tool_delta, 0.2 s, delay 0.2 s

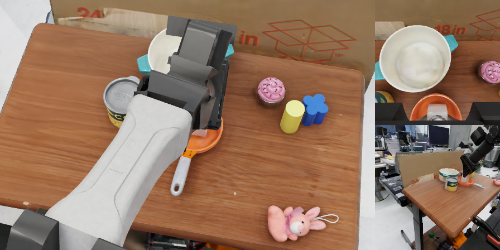R 14 740 402, 12 80 59, 98 -1 -18, 28. Camera 798, 0 89 46, 100 0 0

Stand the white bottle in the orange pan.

R497500502500499500495
